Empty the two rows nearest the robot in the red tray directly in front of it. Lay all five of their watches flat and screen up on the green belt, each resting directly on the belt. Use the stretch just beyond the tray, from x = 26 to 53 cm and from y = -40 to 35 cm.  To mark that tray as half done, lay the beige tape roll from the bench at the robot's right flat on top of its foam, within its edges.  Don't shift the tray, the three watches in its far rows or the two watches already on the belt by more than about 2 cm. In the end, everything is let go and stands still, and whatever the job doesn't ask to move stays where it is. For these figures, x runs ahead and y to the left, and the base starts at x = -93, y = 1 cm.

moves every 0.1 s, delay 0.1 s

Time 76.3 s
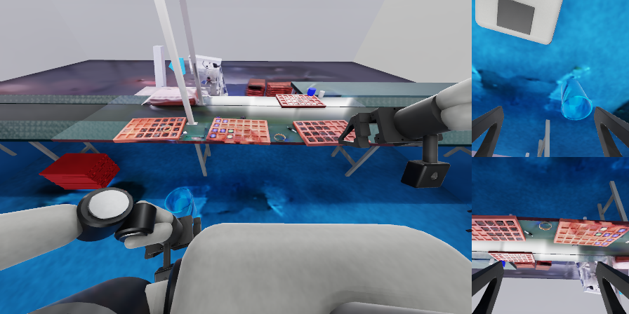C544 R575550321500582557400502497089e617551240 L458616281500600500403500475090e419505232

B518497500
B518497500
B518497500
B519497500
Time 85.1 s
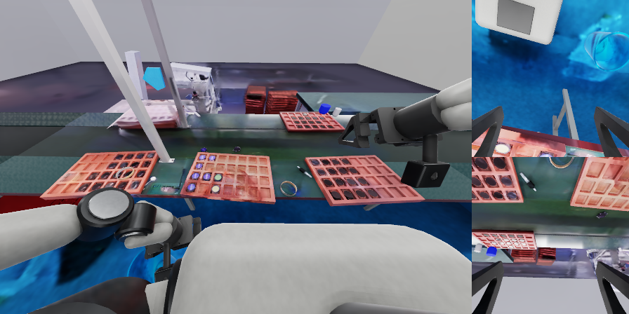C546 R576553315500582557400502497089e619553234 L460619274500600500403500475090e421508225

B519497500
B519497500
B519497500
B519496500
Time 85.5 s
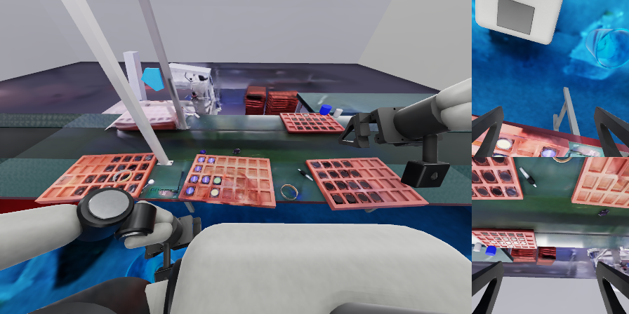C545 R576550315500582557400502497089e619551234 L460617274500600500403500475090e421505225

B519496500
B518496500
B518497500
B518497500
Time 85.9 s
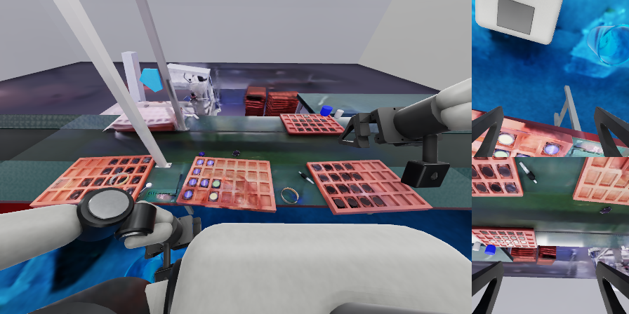C546 R576552318500582557400502496089e620552237 L461618276500600500403500474090e422507227

B519497500
B519497500
B519497500
B519497500
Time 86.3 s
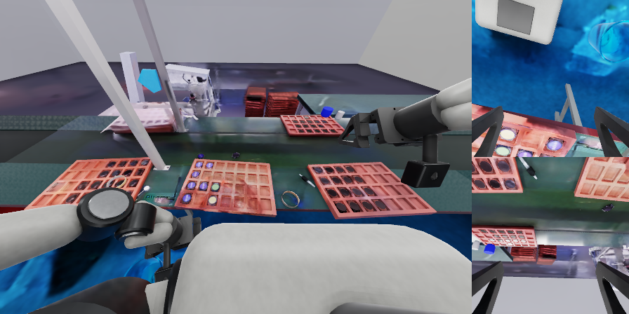C545 R575550317500582557400502497089e619550236 L459616275500600500403500475090e420505226

B519497500
B519497500
B519497500
B519497500
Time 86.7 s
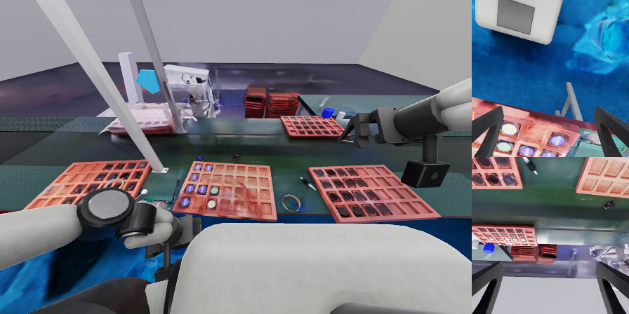C545 R578551310500582557400502498089e621551229 L462617270500600500403500475090e423506221

B518497500
B518496500
B518496500
B519496500
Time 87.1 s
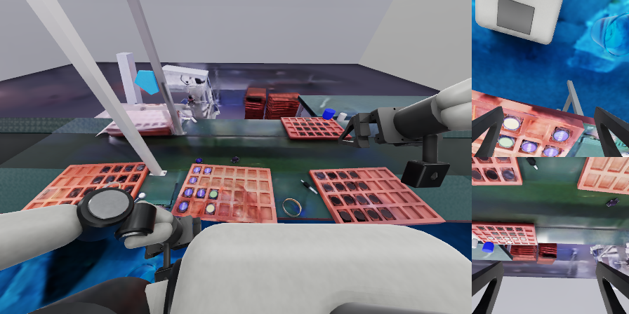C545 R574553314500582557400502497089e617553234 L458619273500600500403500475090e419508224

B519497500
B519497500
B519497500
B519497500
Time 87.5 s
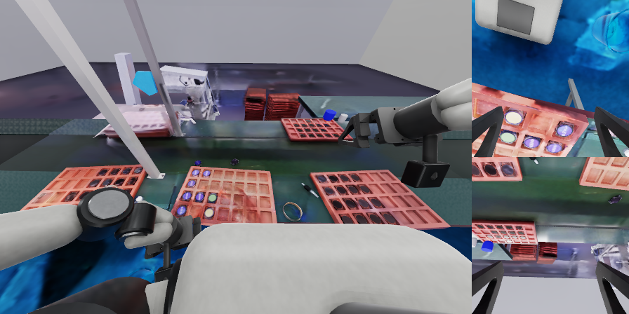C546 R572555314501582557400502498089e614556233 L455621274500600500403500476090e415510226

B519497500
B519497500
B519497500
B519497500
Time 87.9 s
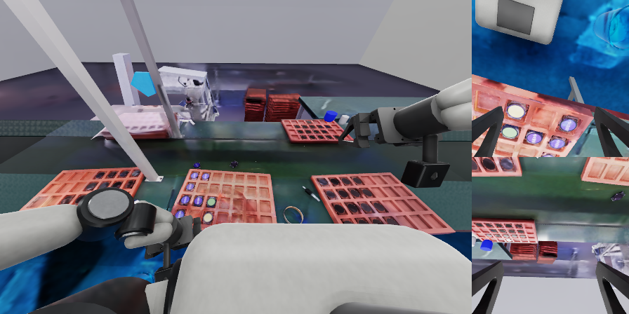C546 R575552316500582557400502496089e619553236 L460618274500600500403500474090e421507225

B519497500
B518497500
B518497500
B518496500
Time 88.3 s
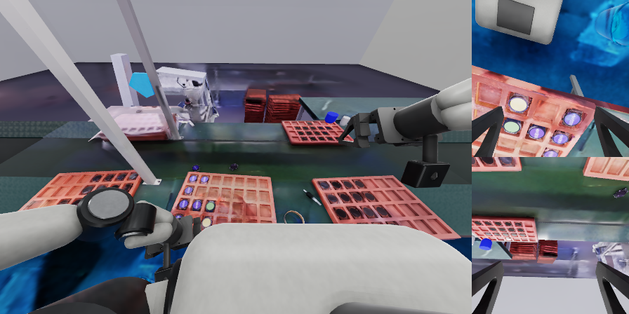C546 R576553315500582557400502497089e620553234 L460619273500600500403500475090e421508224

B519496500
B519496500
B519497500
B519497500
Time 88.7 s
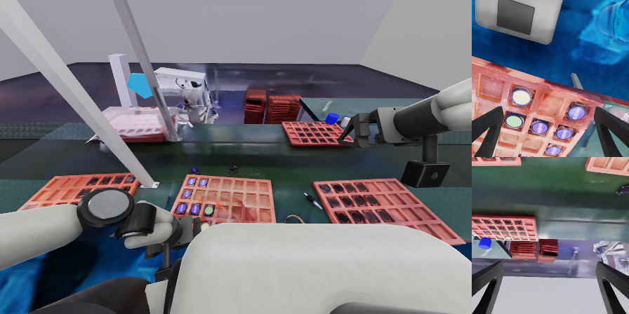C546 R577552313500582557400502496089e621552233 L461618271500600500403500474090e423507221

B519497500
B519497500
B519497500
B519497500
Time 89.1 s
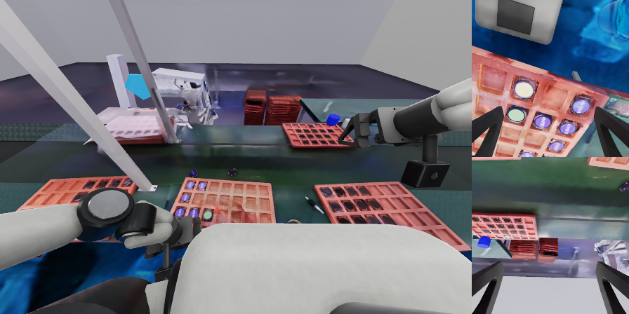C546 R579551318499582557400502496089e623552238 L463618276500600500404500473090e425506226

B518497500
B518497500
B518497500
B519497500
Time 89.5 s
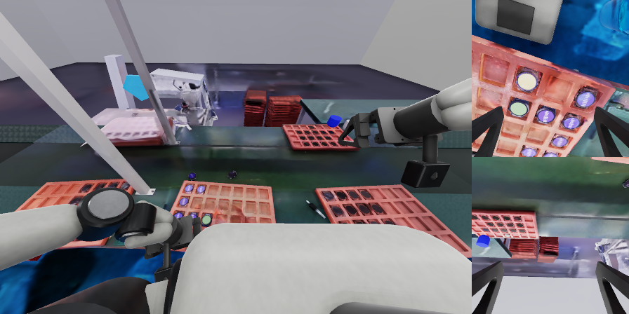C545 R577549317500582557400502496089e621549236 L462615275500600500403500474090e423504225

B519497500
B519496500
B519496500
B519496500
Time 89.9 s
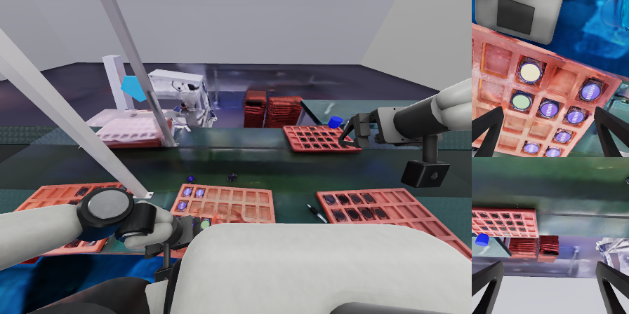C545 R572548319500582557400502497089e615548238 L456614278500600500403500475090e417503229

B514497500
B509498500
hold
hold
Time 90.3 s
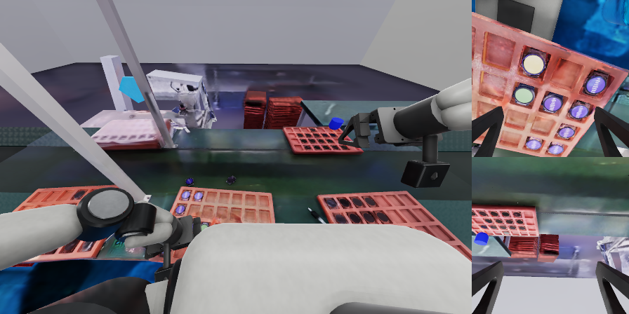C545 R575551314500582557400502497089e618552234 L459618273500600500403500475090e420506225

hold
hold
L506509506500507500495
L512518512500514500495
L512520510499517500492
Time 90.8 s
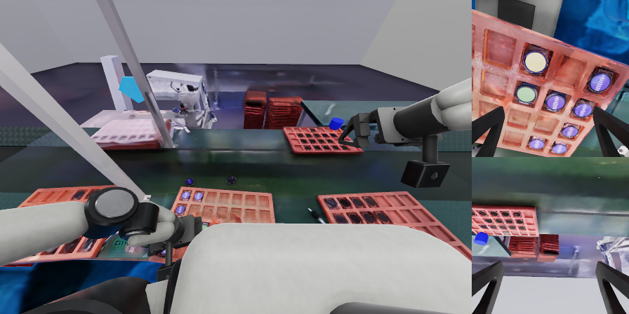C545 R575551314500582557400502497089e618552233 L461621276500600501401500483085e419506233

L511517507499515500492
L509516507499513500492e494514533
L509516508499513500492e493518528
L507522502498508500492
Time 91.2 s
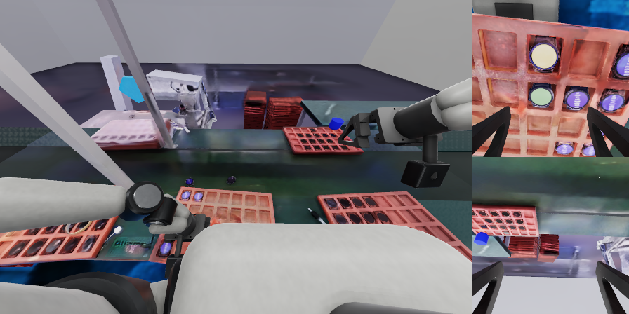C545 R575551314500582557400502497089e618552233 L465627282501600503400501503072e418509251

L506524498497506501492
L506519507499505501492
L505509505500503500492e496513510
L501509502500501500492e495513503
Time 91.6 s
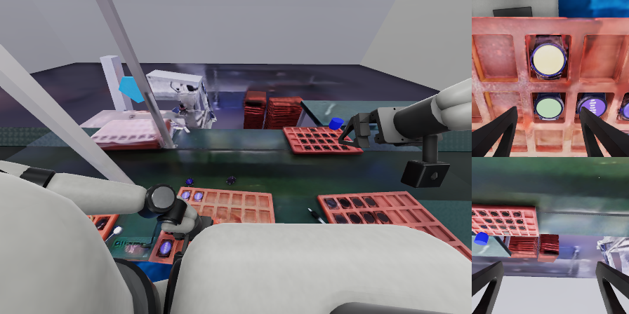C545 R575551314500582557400502497089e618552233 L468635283500600501401500510059e417515260

L498511498499499500492
L500511497498499500492
L500509503500500501492
L501505503500500500492
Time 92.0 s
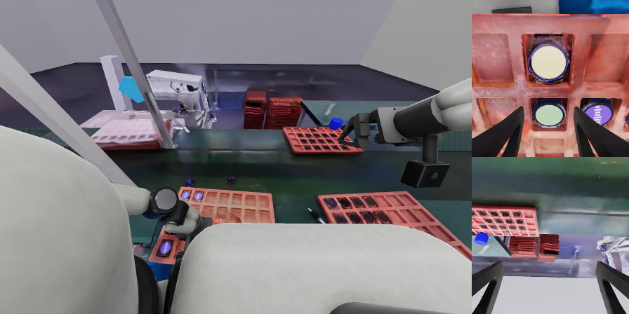C545 R575551314500582557400502497089e618552233 L467638283501600499400501509047e417519262

L500504501500500500492
L499504502500500501492e497506500
L500505502500500501494e497507500
L498505499
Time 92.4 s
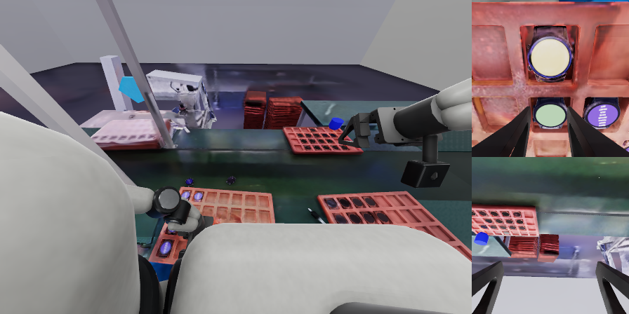C545 R575551314500582557400502497089e618552233 L468640285500600500400500509033e416521263

L498505497
L499503500
L499502501
hold
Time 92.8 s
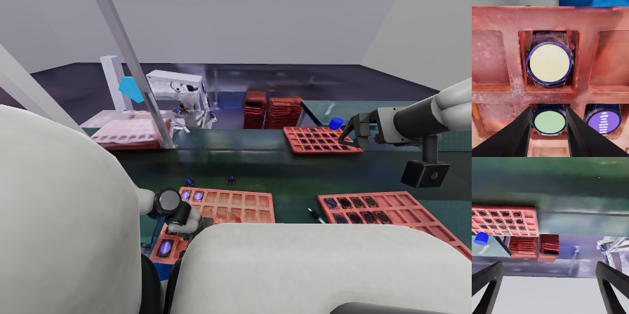C545 R575551314500582557400502497089e618552233 L468642283501600498400501509033e416523264

hold
hold
hold
hold
hold
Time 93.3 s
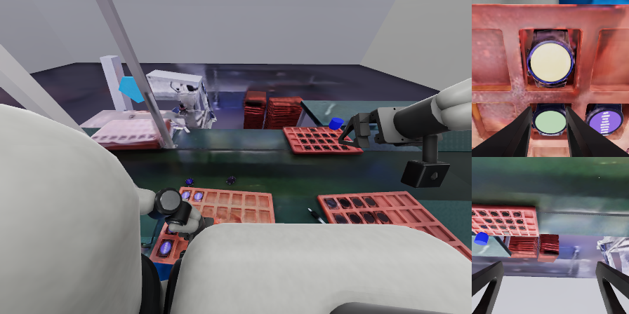C545 R575551314500582557400502497089e618552233 L468642284500600499400501509033e416523264

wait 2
L499501502
L499503503
L500502502
L501501500
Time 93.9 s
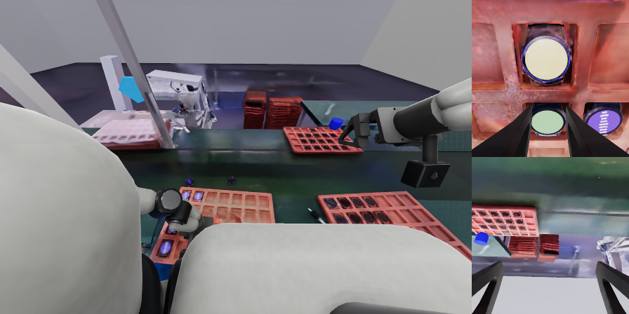C545 R575551314500582557400502497089e618552233 L467643285500600499400500509033e416524265

L501502500
L501502501501500499506
L502502500501500499506
L501502500
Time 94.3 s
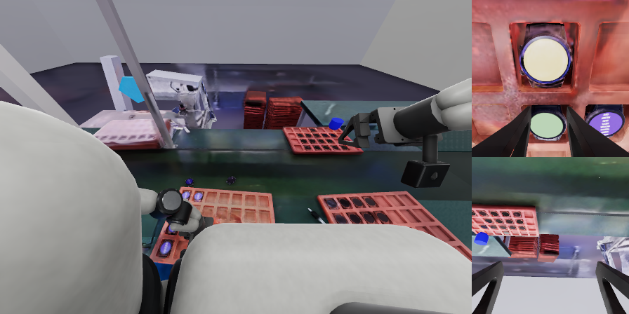C545 R575551314500582557400502497089e618552233 L467644285500600500400500509038e416524265

L500502500
L499503501
L499503501
L498502501
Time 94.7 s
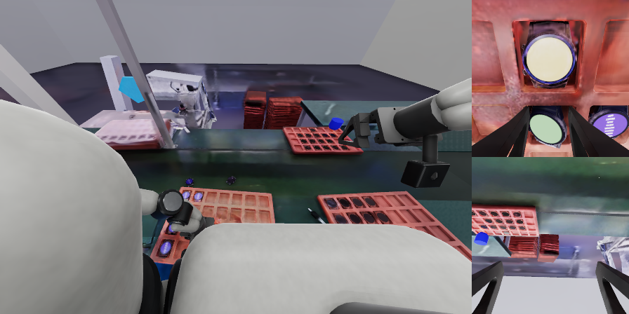C545 R575551314500582557400502497089e618552233 L468645285500600500400500509038e416525266

L498502501
L498502501
L498502501
L498502501
L498501501
L498501501
L498502501
L498502501
L498501501
L498501501
L498502501
L498502501
L498498500
L498494500
L498486496
L499479493
L499476492499500500495
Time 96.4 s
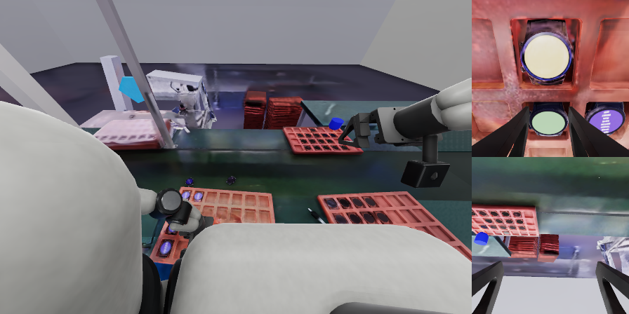C545 R575551314500582557400502497089e618552233 L467642285500600500400500509038e416523264

L499477493499500500495
L499490497
L500503498
L501508499
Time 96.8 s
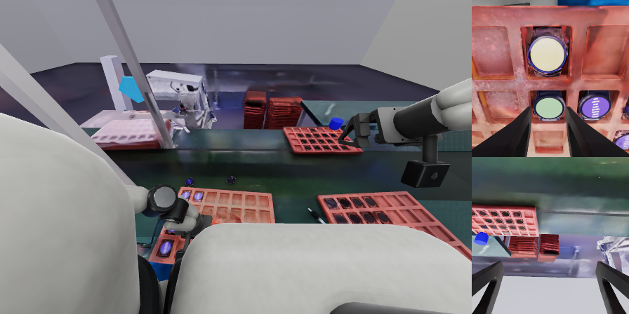C545 R575551314500582557400502497089e618552233 L467637284500600501400500510034e416519260

L502508498
L502504498
L501503500
L501503501
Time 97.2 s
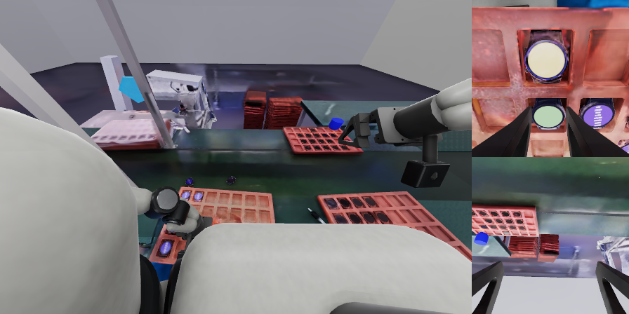C545 R575551314500582557400502497089e618552233 L467640284500600499400500509034e416521262

L501504501
L502504500
L502504501
L502502501
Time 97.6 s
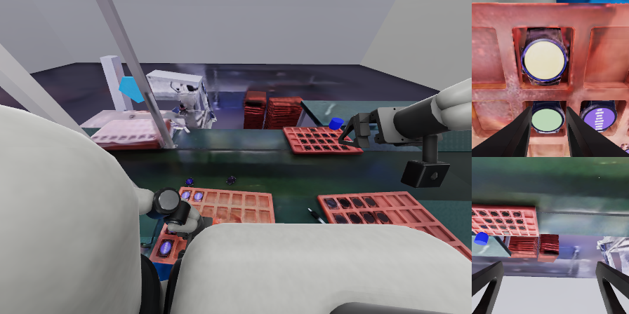C545 R575551314500582557400502497089e618552233 L466642284499600500400499509034e416522263

L502500500
L502499499
L502499499
L502499499
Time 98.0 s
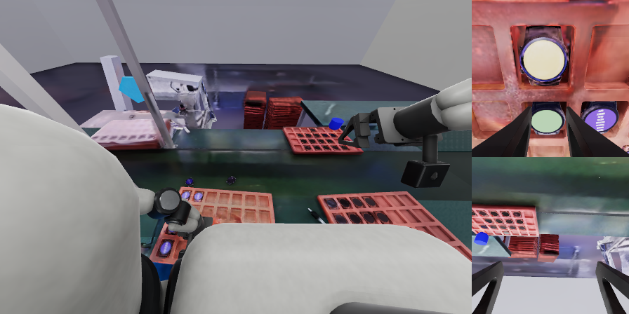C545 R575551314500582557400502497089e618552233 L467642284499600500400499509034e416523264

hold
hold
hold
L501501499
L501503499
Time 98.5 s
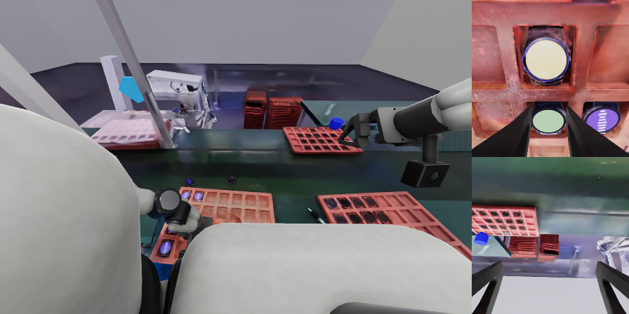C545 R575551314500582557400502497089e618552233 L467642284500600500400500509034e416523264

L501504500
L500505501
L500504502
L500503502
